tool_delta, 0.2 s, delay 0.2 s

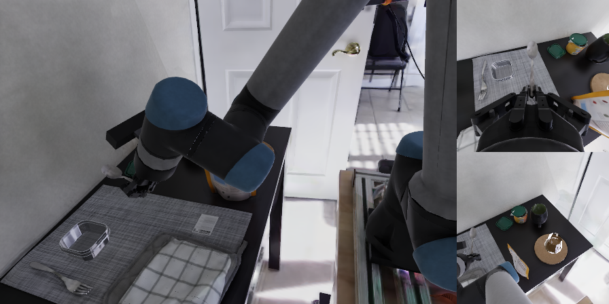R -193 395 498, -41 82 40, 61 -8 78, 13. Camera 536, -3 54 84, 100 6 0

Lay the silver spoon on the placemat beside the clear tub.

R477488483505504510487
